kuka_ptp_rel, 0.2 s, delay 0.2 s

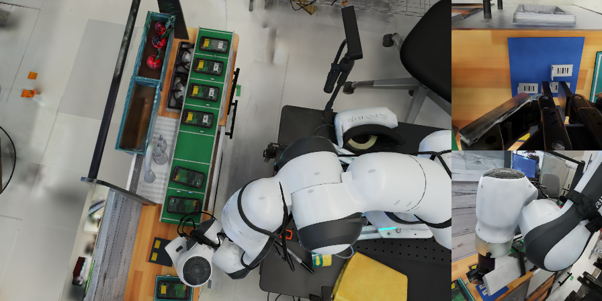R joints 13 59 10 -101 -50 164 62, 570 287 41, 17 1 -99, -7 100 0, 15. Camera 455 201 1291, 5 -24 -97, -98 -19 0

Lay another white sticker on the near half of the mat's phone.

PTP_REL {A1 0.00, A2 -0.04, A3 0.00, A4 -0.05, A5 0.00, A6 0.01, A7 0.01}
GRIP(14.6)
